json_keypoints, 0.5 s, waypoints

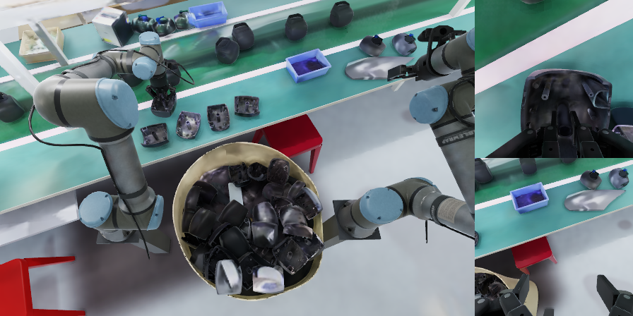R 367 -537 425, 47 0 -88, 0 -100 0, 88. L 540 340 85, -20 2 -98, -9 -100 0, 19. Camera -239 13 1098, 43 -1 -90, -1 -100 0
{"right": {"points": [311.1, -536.1, 531.0, 367.1, -482.7, 424.7, 366.9, -590.3, 425.0]}, "left": {"points": [564.2, 337.2, 202.5, 538.2, 320.3, 84.9, 541.7, 359.1, 85.0]}}

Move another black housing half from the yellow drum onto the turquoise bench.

{"left": {"points": [563.7, 336.2, 179.5, 536.4, 308.8, 61.7, 541.5, 370.5, 62.5]}}
